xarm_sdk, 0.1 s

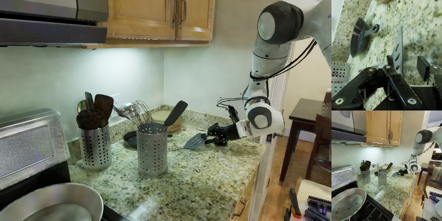R 548 -273 45, 86 30 -42, -25 -47 -85, 41. Camera 119 559 493, 60 -74 -32, -77 -63 1
arm.set_servo_cartesian([548.0, -273.0, 45.0, -116.1, -19.3, -61.8])
arm.set_gripper_position(394)

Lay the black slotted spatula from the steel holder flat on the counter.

arm.set_servo_cartesian([512.9, -277.6, 91.6, -116.4, -18.6, -61.2])
arm.set_gripper_position(387)
